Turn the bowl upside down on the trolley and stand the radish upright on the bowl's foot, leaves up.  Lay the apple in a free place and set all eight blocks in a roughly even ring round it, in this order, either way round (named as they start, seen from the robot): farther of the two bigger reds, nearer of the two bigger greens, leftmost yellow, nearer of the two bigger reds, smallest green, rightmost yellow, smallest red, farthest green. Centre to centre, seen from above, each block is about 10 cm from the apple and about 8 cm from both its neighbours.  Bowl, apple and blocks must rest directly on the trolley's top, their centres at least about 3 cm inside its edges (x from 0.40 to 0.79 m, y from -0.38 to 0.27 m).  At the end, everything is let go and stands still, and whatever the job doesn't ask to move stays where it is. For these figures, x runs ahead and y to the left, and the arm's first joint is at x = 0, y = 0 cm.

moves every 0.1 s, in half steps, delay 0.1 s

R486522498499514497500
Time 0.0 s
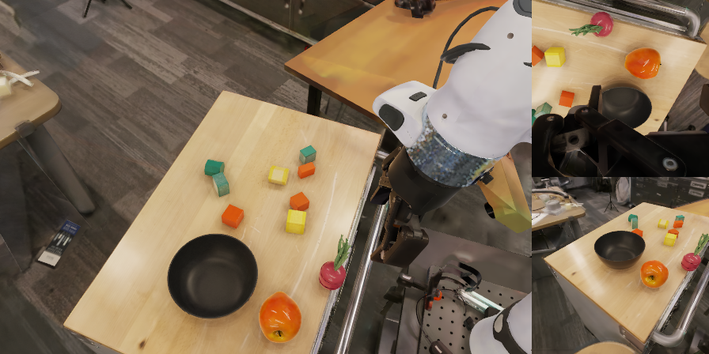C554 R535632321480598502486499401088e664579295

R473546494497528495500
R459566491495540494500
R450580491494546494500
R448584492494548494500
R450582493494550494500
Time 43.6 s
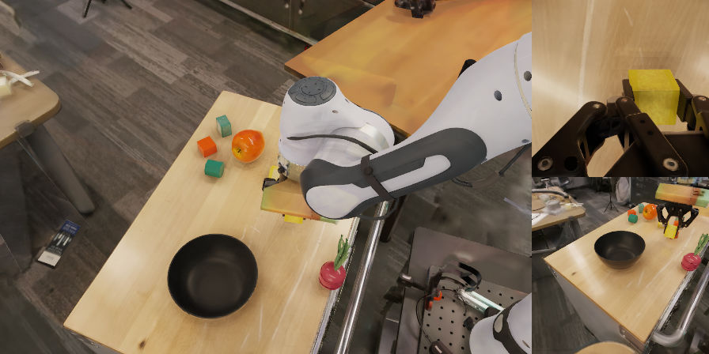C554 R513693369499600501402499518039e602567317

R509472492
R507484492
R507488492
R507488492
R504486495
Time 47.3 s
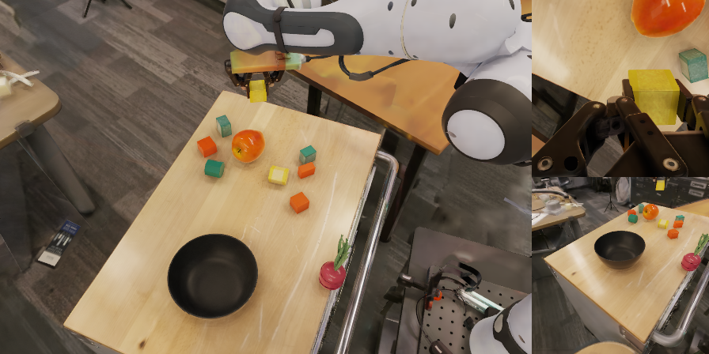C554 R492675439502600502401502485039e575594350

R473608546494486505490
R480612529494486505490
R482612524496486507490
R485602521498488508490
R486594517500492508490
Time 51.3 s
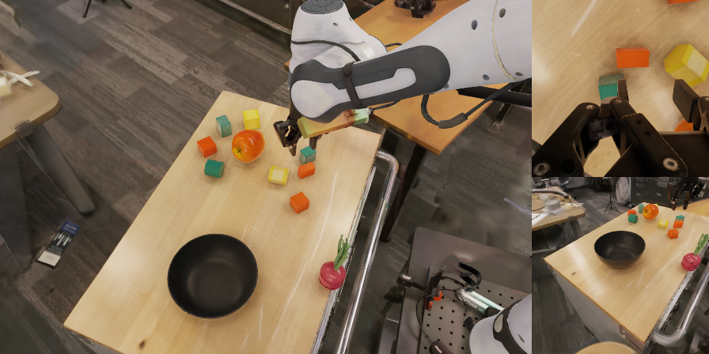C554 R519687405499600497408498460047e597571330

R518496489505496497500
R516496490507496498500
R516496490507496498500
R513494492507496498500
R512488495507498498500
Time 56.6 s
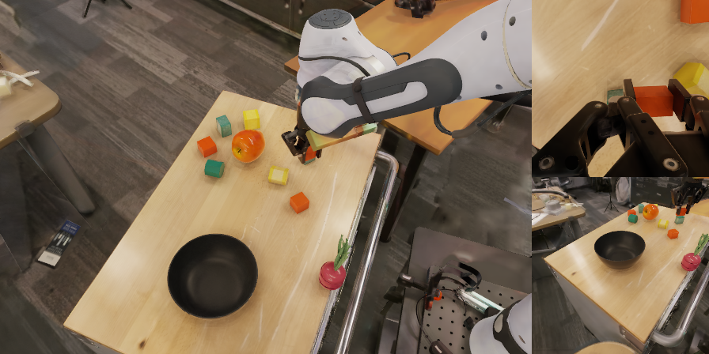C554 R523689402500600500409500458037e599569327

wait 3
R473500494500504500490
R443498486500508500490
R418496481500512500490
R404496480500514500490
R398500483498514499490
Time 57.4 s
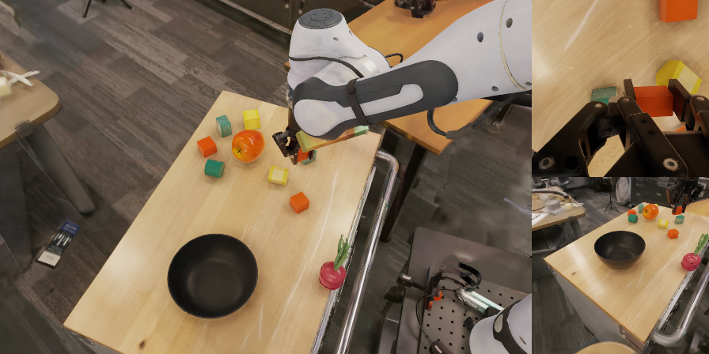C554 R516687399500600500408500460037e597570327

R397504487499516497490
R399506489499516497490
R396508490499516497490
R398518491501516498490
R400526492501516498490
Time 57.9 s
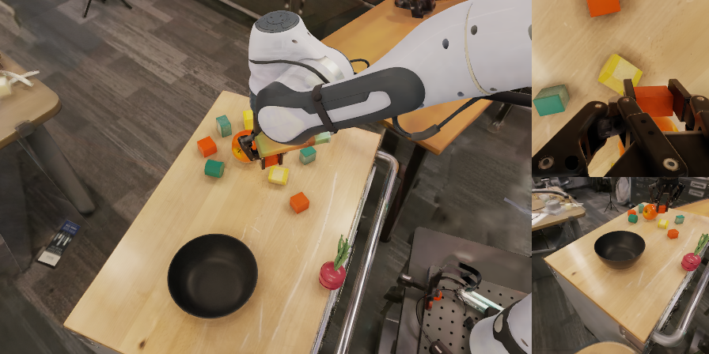C554 R497685394499600500405499469037e588574329

R416552495501516498490
R431574499499516497490
R456586505501512498490
R469590511501510498490
R477578514502508501490
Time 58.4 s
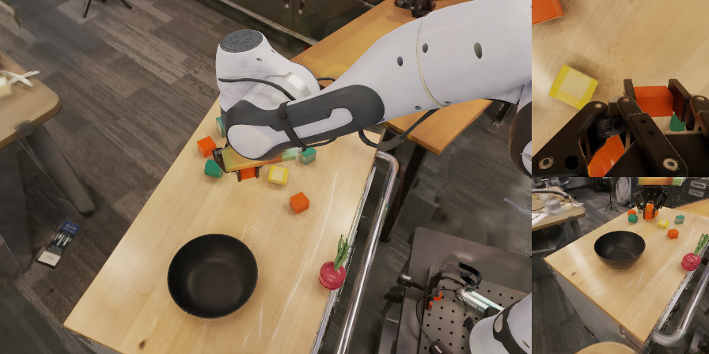C554 R487695391501600499403501475037e580579333

R481566515503506503490
R483542514503504503490
R484526512503504503490
R486514510503502503490
R486512510505502504490
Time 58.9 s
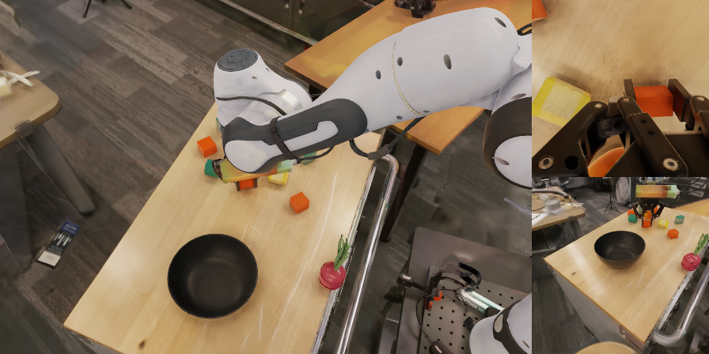C554 R487702391502600498403501476037e576583335

R486512510503502503514
R489514509503502503514
R491514508503502503514
R494512506502502501509
R496488505
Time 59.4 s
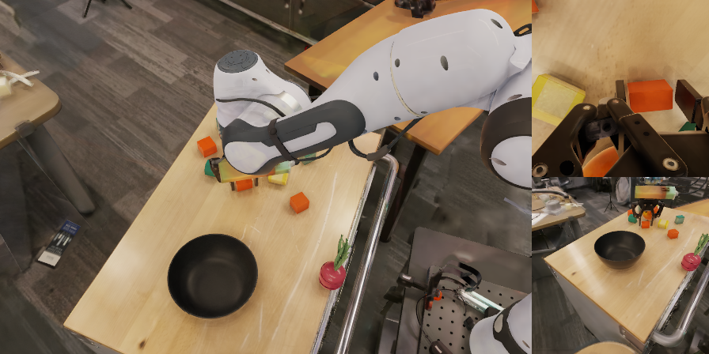C554 R485703392500600499403500478051e576583335

R499464504
R506438500502496501500
R521422492501492498500
R551424478499486496500
R575432469497480495500
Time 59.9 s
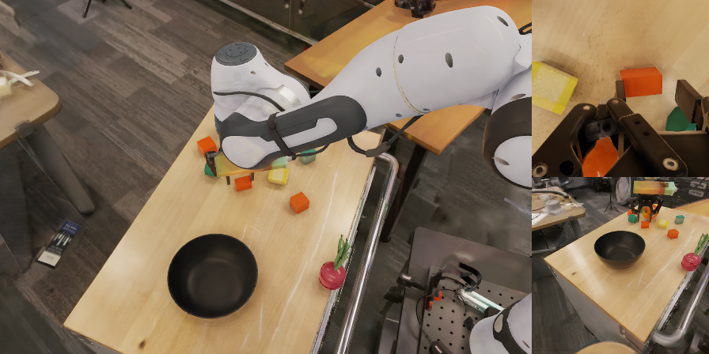C554 R483696394498600501403499477051e578581334

R596452461497476495500
R611466455497474495500
R618476451497472495500
R619480449499472497500
R609480453500474500500
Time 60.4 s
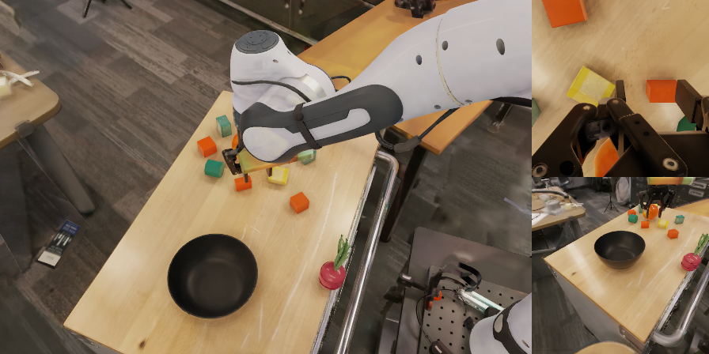C554 R497691389500600500406500465051e587575329

R597482457500476500500
R585484462502480501500
R564486470501484503500
R556488476501486503500
R550488480501486503500
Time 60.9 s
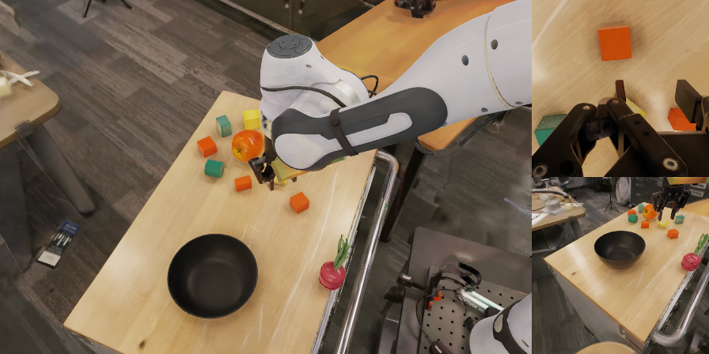C554 R507689384501600500410501457051e595570324

R548490481502488501500
R545490483502488501500
R543490484501490503500
R540488485501490503500
R540488487501490503500
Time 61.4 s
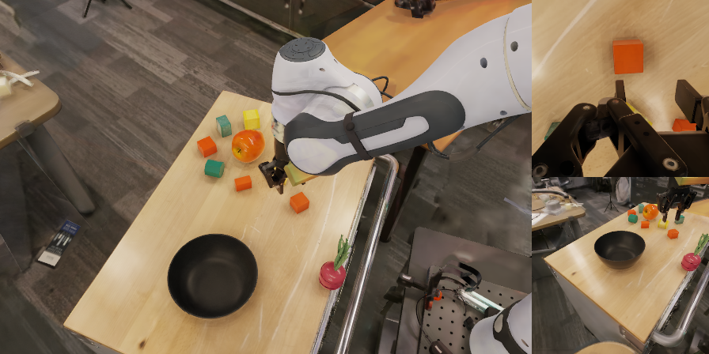C554 R512689382501600500412501453051e599568322

R537488489501490503500
R533490489501492503500
R528490492502492501500
R523492493500494500500
R521492494500494500500
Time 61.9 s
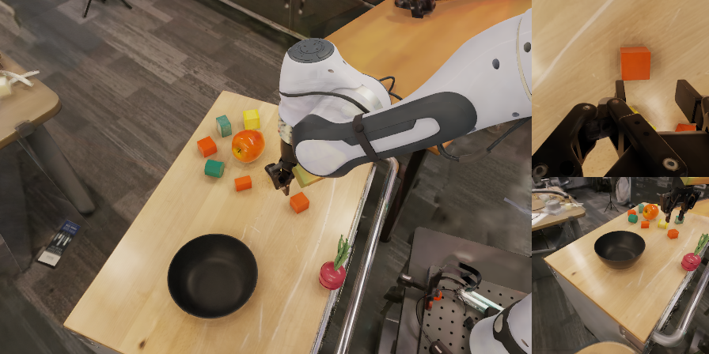C554 R514689381501600500413500452051e601568320

R521492494500494500500
R521492494500494500500
R518492495
R514492496
R508494496
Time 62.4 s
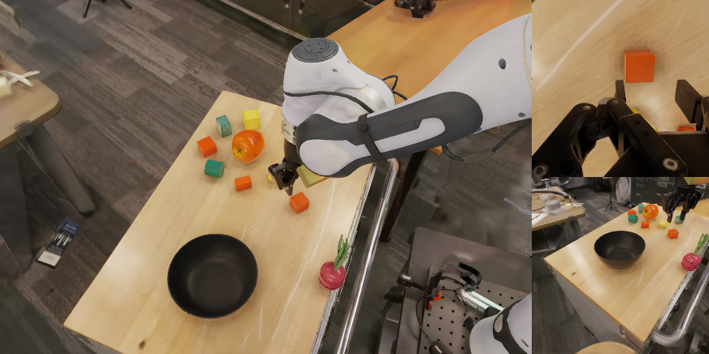C554 R516688381500600500414500450051e602567320

R503498497
hold
hold
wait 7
R497526501
R497550501
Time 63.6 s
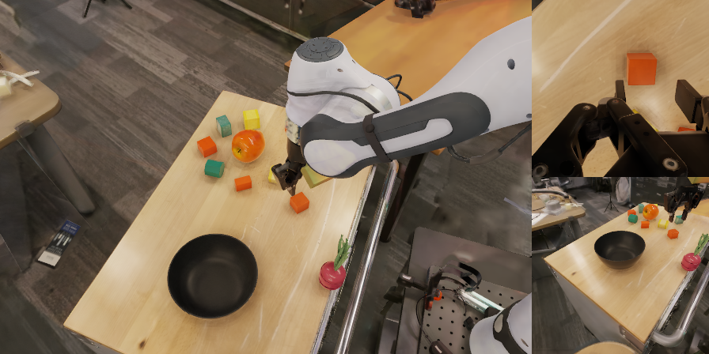C554 R517688380500600500414500449051e603567319

R497566503
R494576505
R494570505
R494560505
R494546505
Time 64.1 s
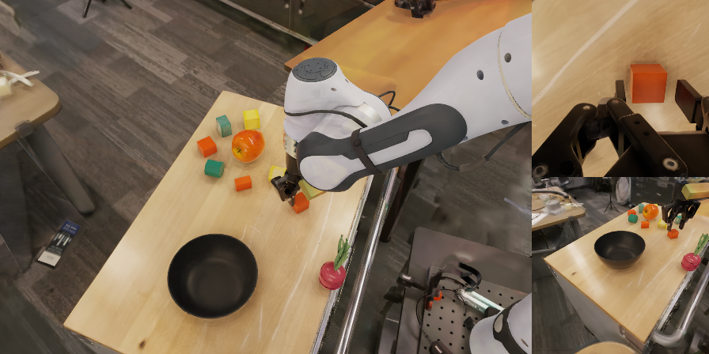C554 R517698380502600499414501449051e598569322

R494534505
R495522503503500505460
R497512503503500505460
R497506501503500503460
R497504501503500503461
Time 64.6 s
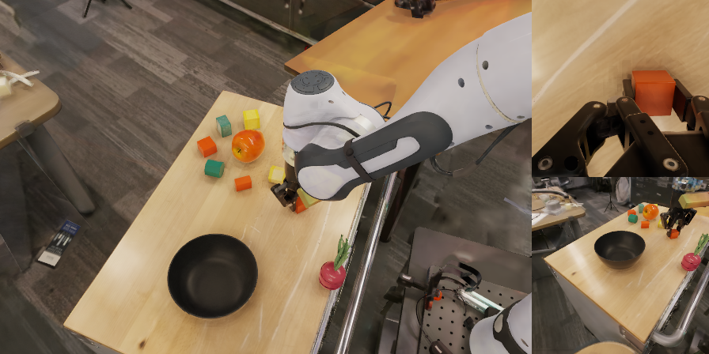C554 R517704380502600499414501449032e595570325

R497504501503500503468
R497504501503500503468
R500490500501500503468
R503474499
R503452499
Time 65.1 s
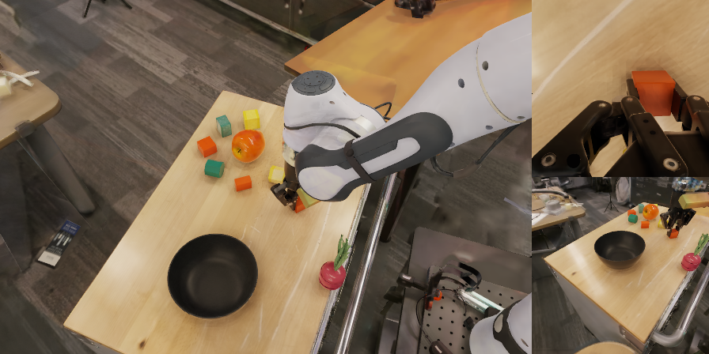C554 R516704380501600500414500449032e596570324

R503430499
R505412497
R508404494
R508424494
R508450496
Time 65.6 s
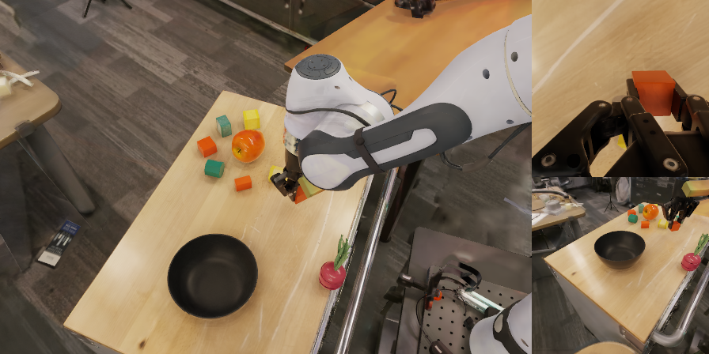C554 R516692381499600501414499449032e600568321

R506472495
R506486495
R506490495
R506490495
R503488499
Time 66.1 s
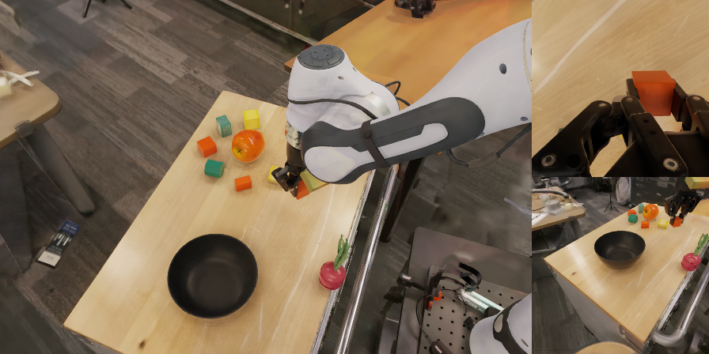C554 R516690380499600501414500449032e603567319

R500488500
R500492500
R500496500
hold
hold
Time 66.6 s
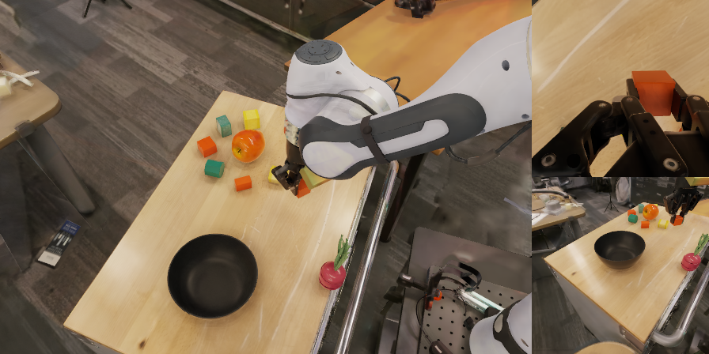C554 R517689380500600500414500449032e603567319

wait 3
R494500525500486500490
R490498553500474500490
R484498579500464500490
R479502592500460500490
R475506599498458499490
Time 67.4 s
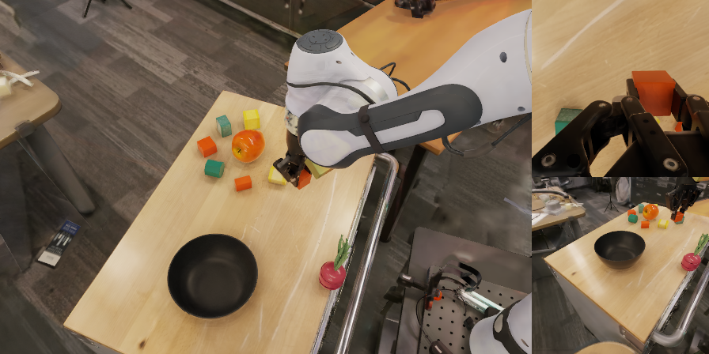C554 R516687387500600501421500438032e602568321

R473510600499458497490
R471510600496458499490
R469510599496458499490
R467512599496458499490
R467512599496458501490
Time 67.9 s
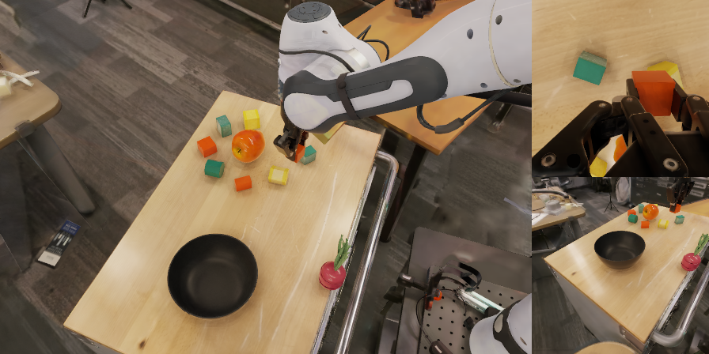C554 R514685404501600502442502419032e595571329

R467512599496456501490
R467512599496456501490
R465514598495458503490
R463516597495458503490
R464528596495458503490
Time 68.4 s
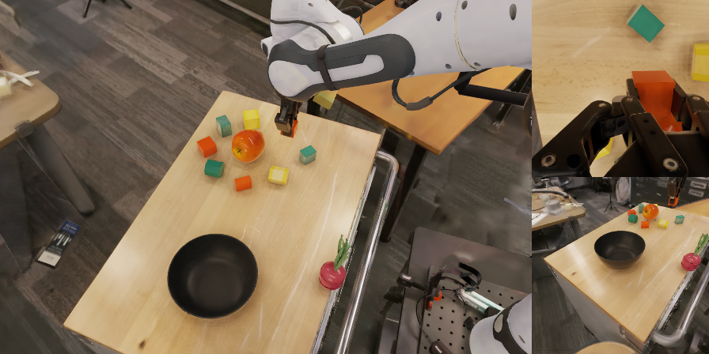C554 R511684423502600502470503405032e588578339

R462540593495458503490
R466564575495458503490
R469586559495458503490
R473594538494468505490
R476592524494480505490
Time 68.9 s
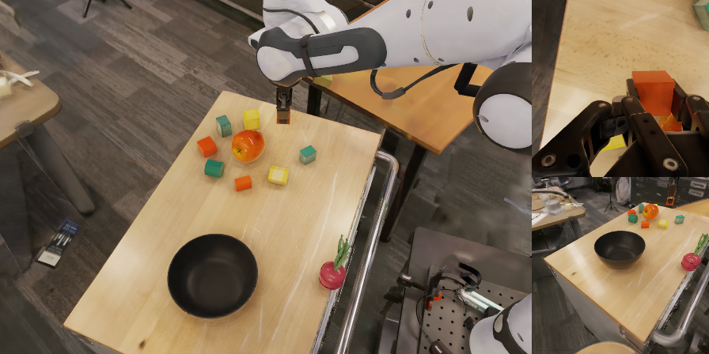C554 R509692434503600501497501400032e582586348

R478578518498490506490
R478566516500496506490
R481546515500500508490
R483530514500500508490
R483522514500500508490
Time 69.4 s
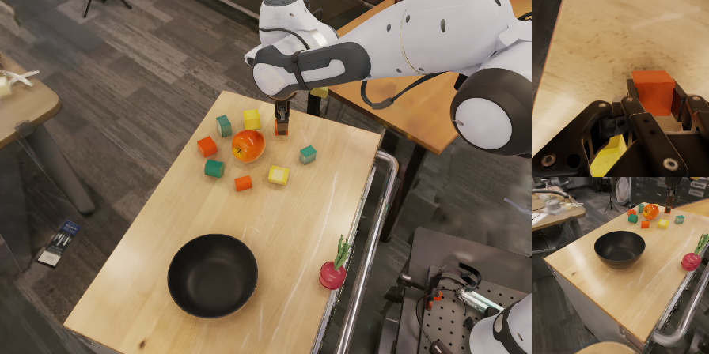C554 R508701435504600500502499400032e579591351

R484518512501502509490
R484520512500502508514
R484522510500502508514
R487520508500502506514
R490516505501502504508
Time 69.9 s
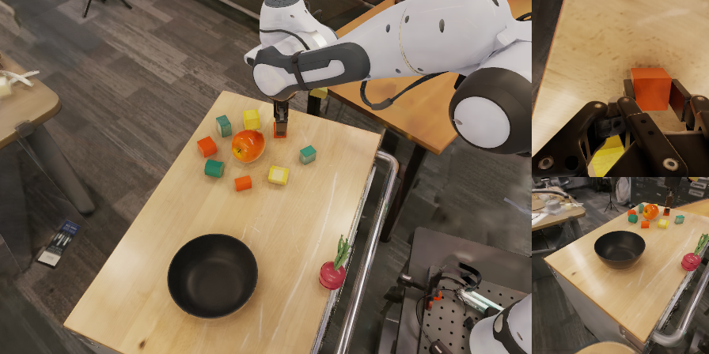C554 R507702436502600500502500400042e579591352

R493488502
R494460498
R502436492500492500500
R514420481498482499500
R535422454497470497500
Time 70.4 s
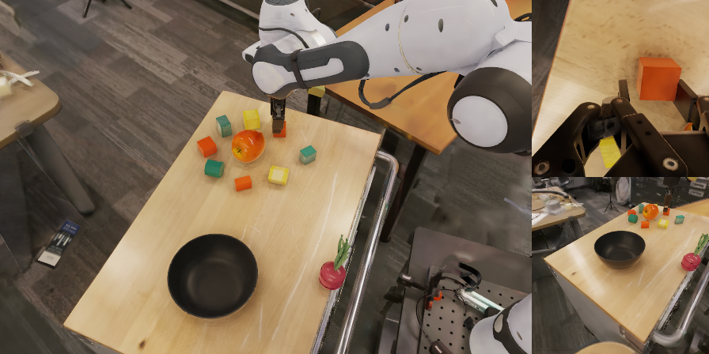C554 R505700438499600502503502400046e580591353

R553432437495462496500
R570450417495458494500
R580466406497456495500
R571478422498468493500
R567482427499470496500
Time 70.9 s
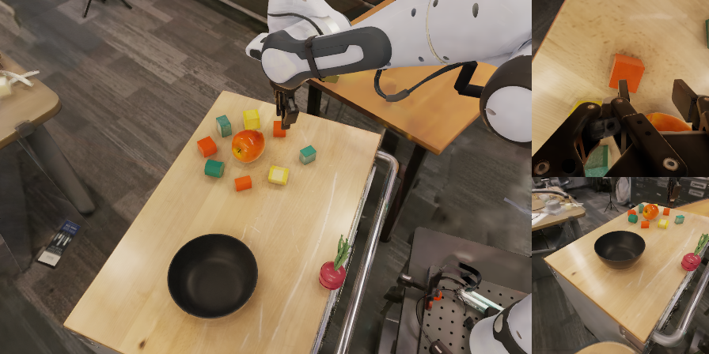C554 R510690429498600499528500404046e586583347

R563486434501472496500
R559488439503472497500
R551488451503480497500
R547488456505482497500
R544486461505484497500
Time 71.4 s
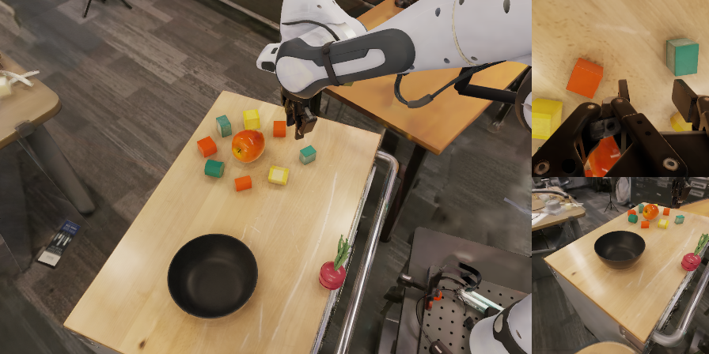C554 R516689422499600498542499409046e591578341

R543488463505484497500
R540488466503486497500
R539488468503486497500
R538488472505488497500
R536488472505488497500
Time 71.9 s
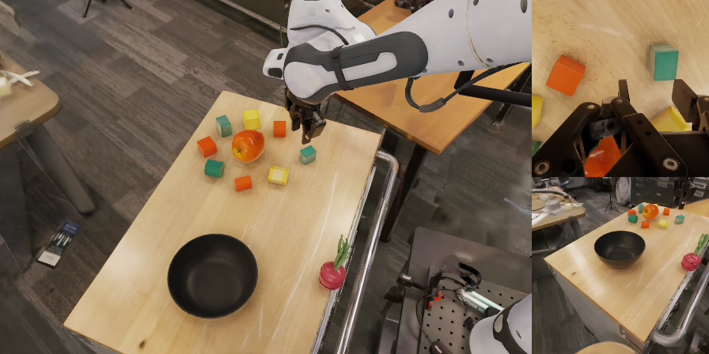C554 R519689418499600498549499413046e593575338

R536490473505490497500
R532490479505492497500
R529490482503494497500
R525490487503496497500
R523490488
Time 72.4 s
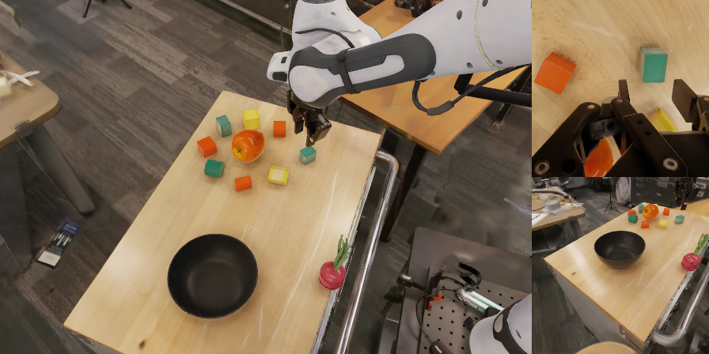C554 R520689416499600498552499415046e595574337

R523492488
R523492488
R520492490
R517492493
R509494497
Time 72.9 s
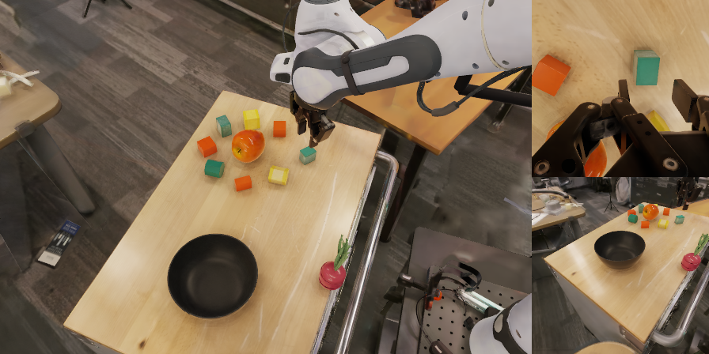C554 R523688414500600499553499415046e596573335

R504498499
hold
R497504503
R497504503
R497502503
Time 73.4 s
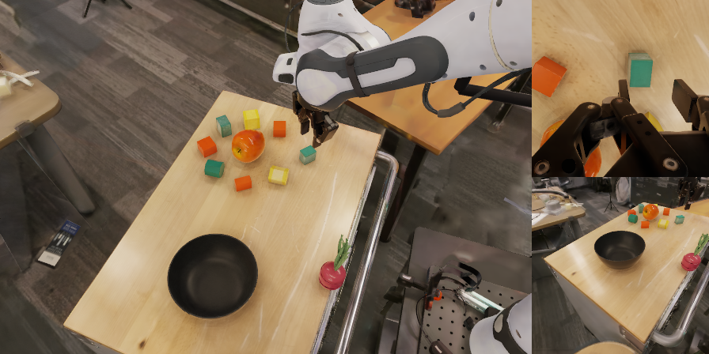C554 R524687414500600500553500415046e597573335

R497502503
R497502503
R497502503
R497502503
R497502503
R497526503
R497550503
R497568503
R500576500
R500568500
R502556501
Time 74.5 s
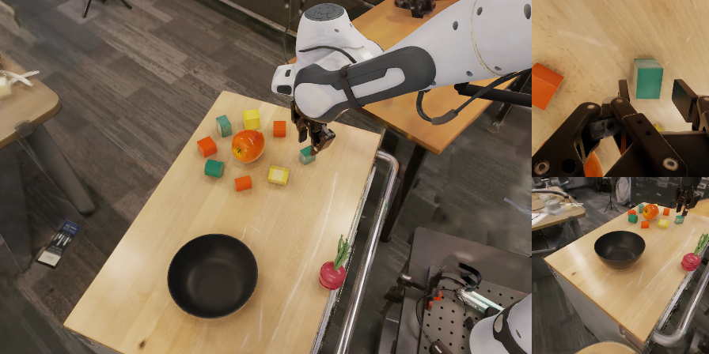C554 R523698414500600499553500415046e594575338

R502540501
R503532499
R503518499502502501460
R504510499503502499460
R504504499501502498460
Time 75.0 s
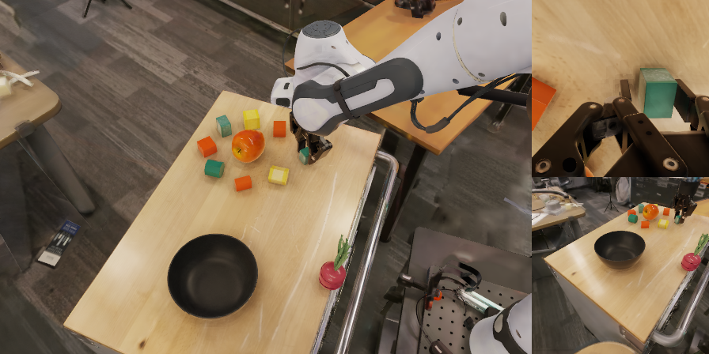C554 R523704415500600500553500415033e592577340

R505502497501502498467
R505502497500502500476
R503502497500502500476
R503488497500500500476
R505472497
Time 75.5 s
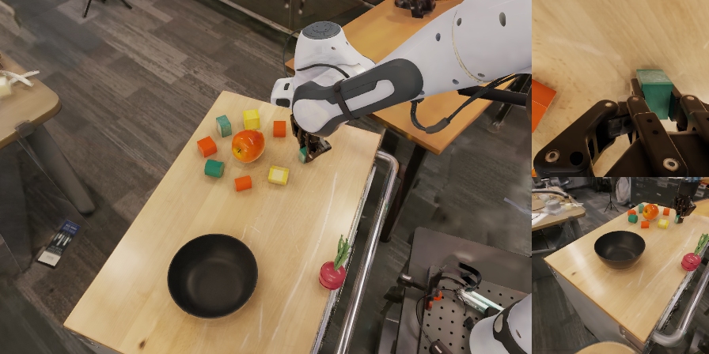C554 R523704415500600500553500415024e592577340

R505450497
R505428497
R506412495
R507404492
R507426492
R505452491
